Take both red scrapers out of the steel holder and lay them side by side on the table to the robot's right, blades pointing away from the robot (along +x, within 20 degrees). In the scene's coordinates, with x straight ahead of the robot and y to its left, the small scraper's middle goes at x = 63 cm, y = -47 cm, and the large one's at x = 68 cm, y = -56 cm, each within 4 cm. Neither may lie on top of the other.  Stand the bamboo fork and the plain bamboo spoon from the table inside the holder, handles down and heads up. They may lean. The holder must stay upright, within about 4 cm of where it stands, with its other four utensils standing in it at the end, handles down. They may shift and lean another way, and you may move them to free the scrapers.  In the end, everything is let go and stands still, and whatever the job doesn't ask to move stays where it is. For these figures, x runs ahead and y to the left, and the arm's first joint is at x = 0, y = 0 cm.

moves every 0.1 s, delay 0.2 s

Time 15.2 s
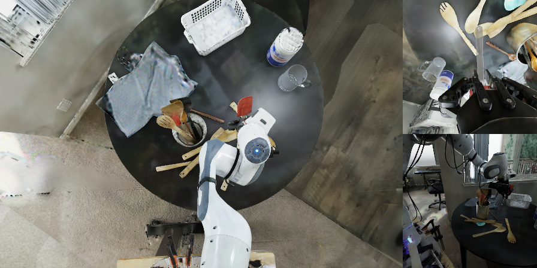C586 R544780282505594534401508493023e505670159

R536523500500500496490
R540526499499501496490
R532522500499501497490
R535522501499501497490
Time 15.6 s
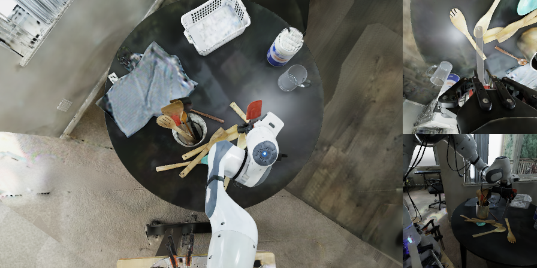C586 R554786279509594533401511495023e508672161

R537523502500500496490
R542526501500500496490
R534522502500500497490
R536524502499500497490
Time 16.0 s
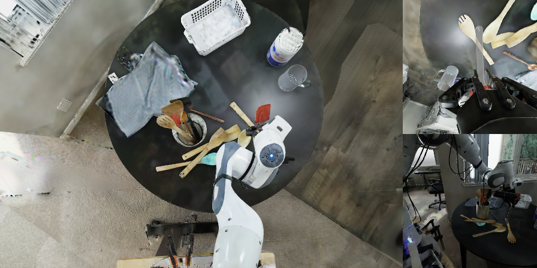C586 R563791276513594532401514497023e510675163

R538524502499501496490
R542526501499501495490
R534522503500500496490
R536524502500500497490
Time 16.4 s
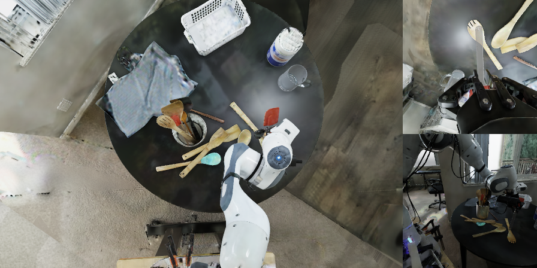C586 R573797274516594531402518499023e514679165

R538525501500500496490
R544527500499501496490
R536523501499501497490
R537525502500501497490
